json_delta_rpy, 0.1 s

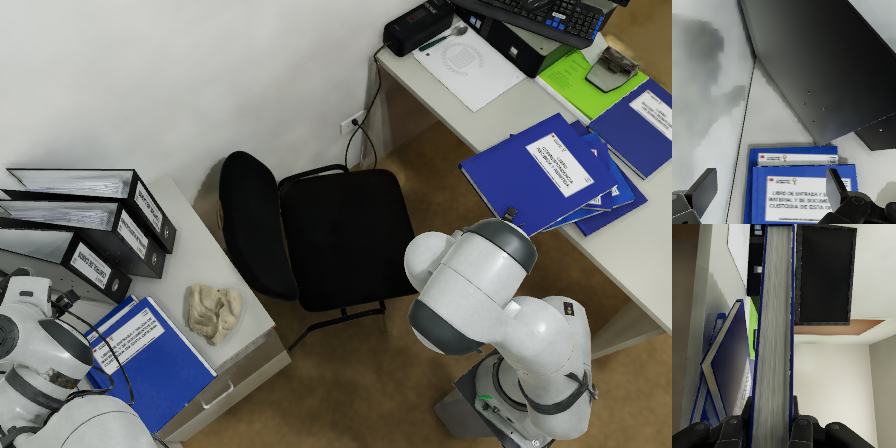R 301 -566 130, 32 -95 0, 1 1 100, 30. L 698 432 253, 41 4 -91, 10 -100 -1, 89. Camera 137 105 1358, 31 -23 -92, -60 -80 0

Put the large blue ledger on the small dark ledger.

{"right": {"position": {"x": -1.6, "y": -10.7, "z": -4.5}, "rotation": {"roll": 0.0, "pitch": 0.0, "yaw": -1.3}, "grip": 0.00}}
